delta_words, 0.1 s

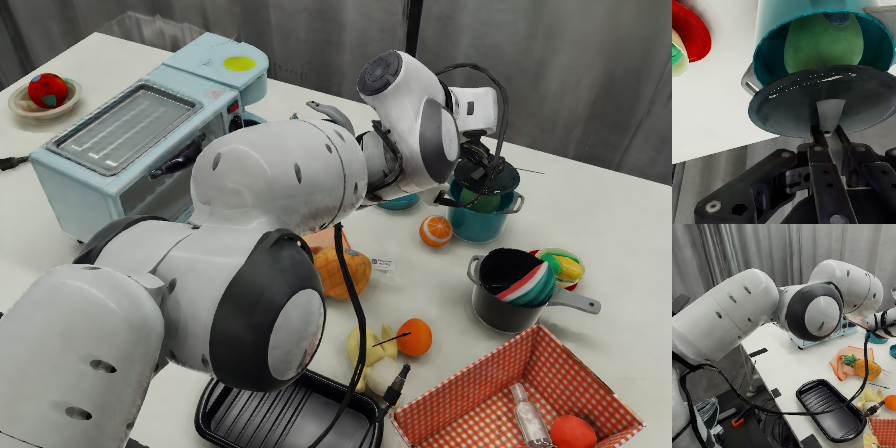R 261 645 783, 61 72 34, -50 1 87, 11. Camera 790, 0 71 70, 100 0 0

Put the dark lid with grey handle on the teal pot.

R down 6 tipaway 0 close 11
